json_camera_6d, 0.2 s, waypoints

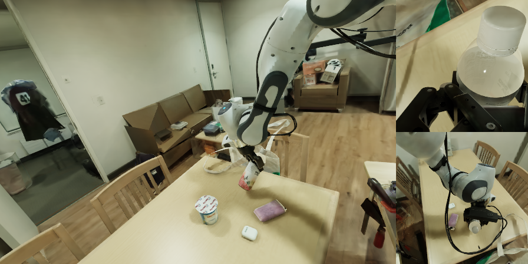R 278 162 836, 51 73 45, 34 30 -89, 64. Camera 659, -22 -89 -40
{"arm": {"position": [0.278, 0.162, 0.836], "rotation": [0.787, -0.609, 0.099, 0.345, 0.301, -0.889], "gripper": 0.064}}

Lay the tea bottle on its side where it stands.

{"arm": {"position": [0.280, 0.172, 0.836], "rotation": [0.914, -0.388, 0.116, 0.257, 0.335, -0.907], "gripper": 0.024}}
